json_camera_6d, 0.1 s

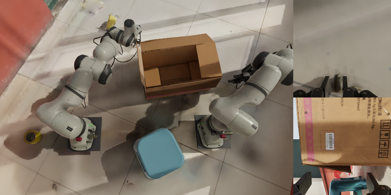R 619 -135 1263, -100 7 -2, 1 29 96, 88. L -115 -468 1508, 2 10 100, 99 10 -3, 24. Camera 1335, -1 -29 -96
{"right": {"position": [0.619, -0.135, 1.263], "rotation": [-0.074, -0.956, 0.285, 0.006, 0.286, 0.958], "gripper": 0.088}, "left": {"position": [-0.115, -0.468, 1.508], "rotation": [0.099, -0.991, 0.095, 0.995, 0.097, -0.029], "gripper": 0.024}}

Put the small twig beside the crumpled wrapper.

{"right": {"position": [0.619, -0.135, 1.263], "rotation": [-0.072, -0.956, 0.284, 0.005, 0.285, 0.959], "gripper": 0.088}, "left": {"position": [-0.113, -0.467, 1.514], "rotation": [0.098, -0.991, 0.095, 0.995, 0.096, -0.032], "gripper": 0.025}}
